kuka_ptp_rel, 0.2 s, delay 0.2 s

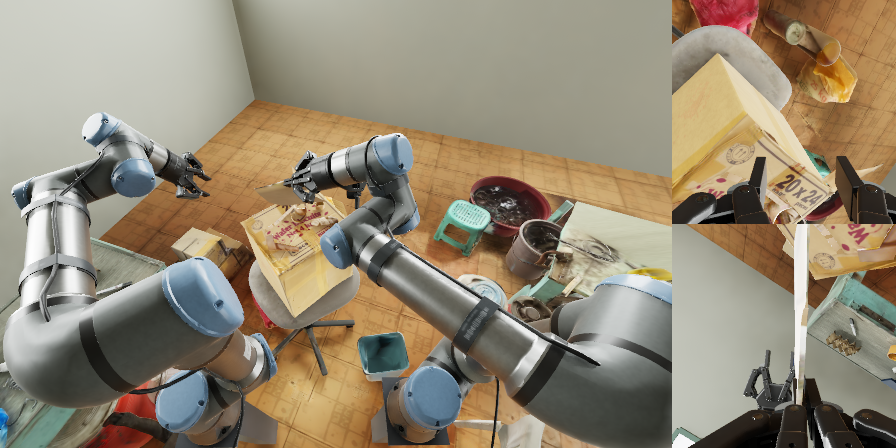R joints -48 -75 -113 -28 108 131, 434 49 581, 36 75 -56, -87 6 -49, 3. L joints -57 -85 -99 -78 63 -58, 546 331 468, 36 -31 -88, 93 3 37, 49. Camera -109 -67 1075, 64 0 -77, -1 -100 -1

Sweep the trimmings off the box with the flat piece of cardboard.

R: GRIP(0.0)
L: PTP_REL {A1 -3.91, A2 6.00, A3 -0.96, A4 -3.77, A5 -3.63, A6 -0.99}
L: GRIP(47.8)
